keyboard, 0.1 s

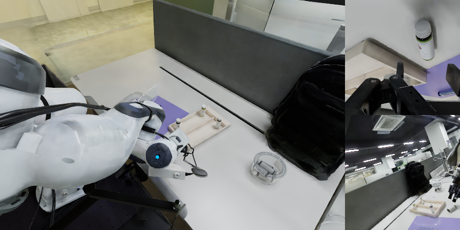R -6 682 494, 9 76 64, -99 0 13, 52. Camera 753, 0 70 71, 100 0 0

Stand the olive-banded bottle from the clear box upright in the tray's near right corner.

> d1 k1 q1 x1
